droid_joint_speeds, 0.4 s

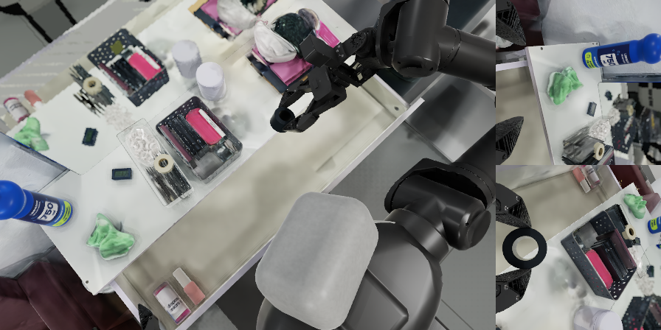R joints 39 -83 -60 -134 -85 63 32, 346 -228 109, 25 62 -75, 82 -55 -19, 54. L joints 44 29 95 -162 103 78 -1, 270 333 119, 78 -21 -58, -27 -96 -1, 92. Camera 164 62 880, 20 -18 -96, -68 -73 0

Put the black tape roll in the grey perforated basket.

[-0.01, -0.59, 0.06, 0.10, -1.76, -0.22, -1.96, 0.86, 0.00, 0.00, 0.00, 0.00, 0.00, 0.00, 0.00, 0.00]
